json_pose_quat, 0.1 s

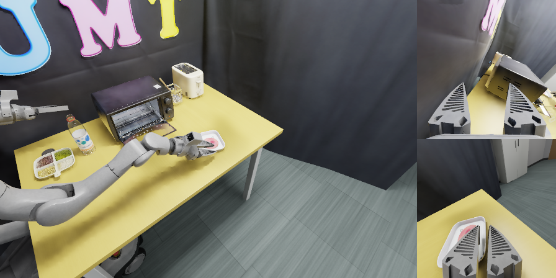R 713 -395 43, 81 -23 -54, -46 -82 -35, 26. L 339 273 176, 94 3 -35, 15 -94 31, 119. Camera 184 -827 747, 55 48 -68, 65 -76 0
{"right": {"position": [0.713, -0.395, 0.043], "rotation": [0.035, -0.824, 0.301, -0.479], "gripper": 0.026}, "left": {"position": [0.339, 0.273, 0.176], "rotation": [0.085, 0.808, 0.151, 0.563], "gripper": 0.119}}

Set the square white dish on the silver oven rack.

{"right": {"position": [0.721, -0.394, 0.029], "rotation": [0.035, -0.823, 0.301, -0.480], "gripper": 0.027}}
